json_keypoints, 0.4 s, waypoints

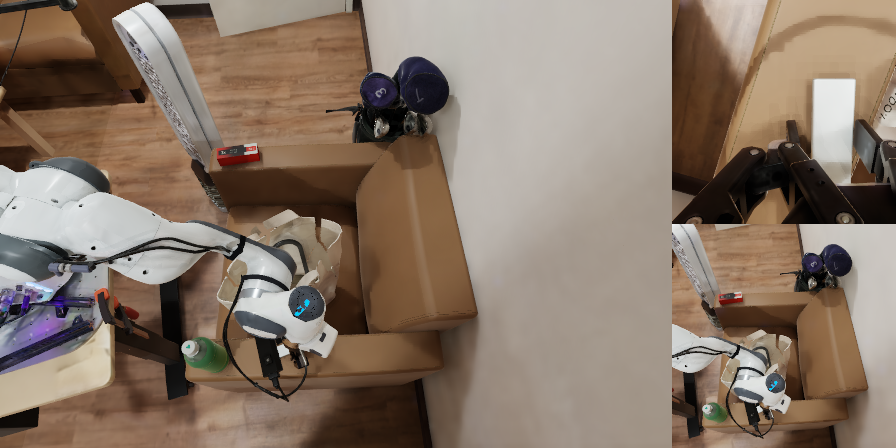R 579 -371 14, -20 -4 -98, -8 100 -2, 44. Camera 646 -557 1054, 13 44 -89, 96 -28 0
{"arm": {"points": [603.4, -366.2, 131.1, 582.0, -403.2, 14.5, 576.7, -339.0, 12.9]}}

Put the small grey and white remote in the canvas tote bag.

{"arm": {"points": [602.8, -366.0, 134.3, 579.5, -380.8, 17.1, 577.8, -360.8, 16.7]}}
